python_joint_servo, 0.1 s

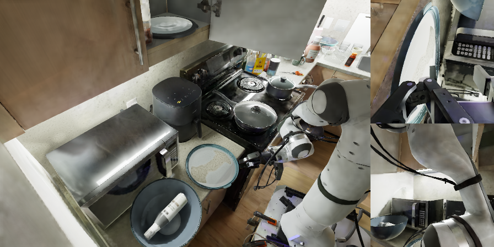R joints -24 11 -32 -161 81 99 -86, 335 -86 91, 71 65 -28, 14 26 96, 53. Camera 235 532 930, 43 -57 -70, -80 -60 0
arm.servo_j([-0.411, 0.195, -0.556, -2.802, 1.412, 1.720, -1.493])
arm.gripper.move(0.053)

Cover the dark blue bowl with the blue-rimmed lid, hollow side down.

arm.servo_j([-0.547, 0.453, -0.575, -2.762, 1.450, 1.581, -1.545])
